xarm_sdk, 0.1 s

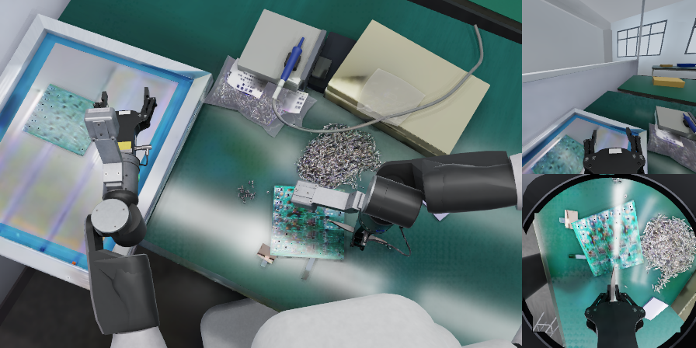R 257 -151 58, 0 -1 -100, 83 -56 0, 9. L 577 230 174, 96 -12 -24, -13 -99 -2, 70. Camera 110 74 1070, 28 -6 -96, -21 -98 0
right.set_servo_cartesian([256.7, -151.3, 58.4, 179.7, 0.2, 56.0])
right.set_gripper_position(110)
left.set_servo_cartesian([577.0, 230.4, 174.0, -175.5, -76.3, -11.8])
left.set_gripper_position(850)

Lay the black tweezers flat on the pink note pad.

right.set_servo_cartesian([275.7, -212.7, 62.1, 180.2, -0.1, 54.6])
right.set_gripper_position(22)
